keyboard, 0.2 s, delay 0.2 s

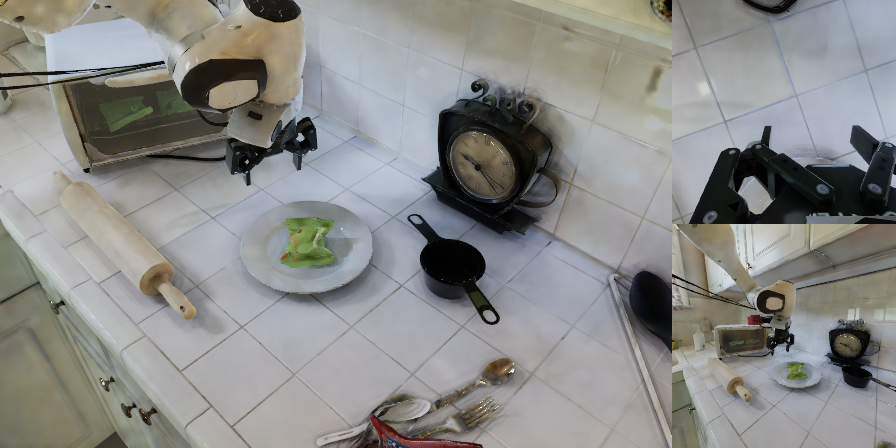R -109 595 790, -10 96 27, 90 -3 43, 87. Camera 659, 0 67 74, 100 0 0

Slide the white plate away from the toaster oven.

> s1 x1
